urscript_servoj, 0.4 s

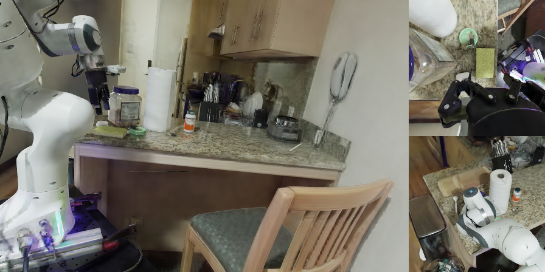R joints 32 -32 16 -151 -6 121 -89, 282 245 88, 17 -16 -97, -69 -72 0, 87. Camera -180 -668 333, 74 61 -28, 66 -74 15
servoj([0.5598, -0.5503, 0.2774, -2.6372, -0.0995, 2.1052, -1.5450])
rq_move(0)

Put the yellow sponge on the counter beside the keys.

servoj([0.5679, -0.5559, 0.2602, -2.6410, -0.0719, 2.1035, -1.5732])
